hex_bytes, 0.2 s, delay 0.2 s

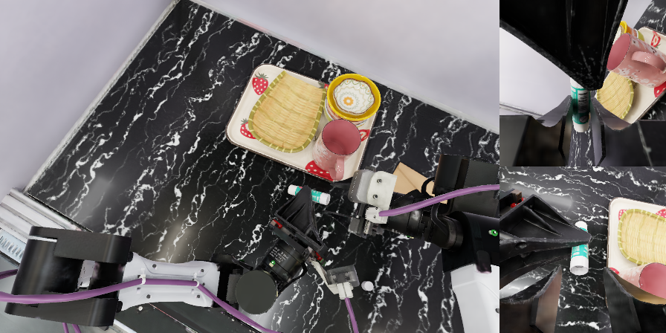R 141 537 120, -84 42 35, 30 -19 94, 45. L 104 560 126, 64 -7 77, 37 90 -23, 19. Camera 766, 0 95 31, 100 0 0

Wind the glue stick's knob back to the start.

7FC8048018047FB80977E800800800800800800FFF
